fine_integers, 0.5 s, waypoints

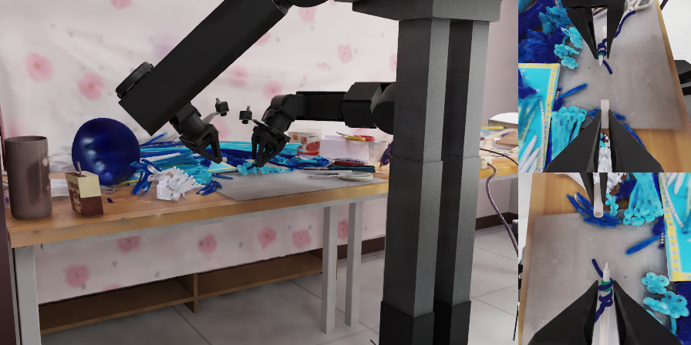R 458 22 48, -6 52 -85, 100 -2 -8, 22. L 452 144 69, -1 -62 -79, -100 1 1, 10. Camera -769 729 296, 85 -49 -19, -50 -87 0
45806,2208,4770,-19247,-18493,-4553,2195,45197,14376,6865,18289,-18393,6269,975

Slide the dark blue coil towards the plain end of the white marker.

45446,3969,3061,-19013,-18525,-4550,1664,45296,15147,6824,18328,-18395,6269,0
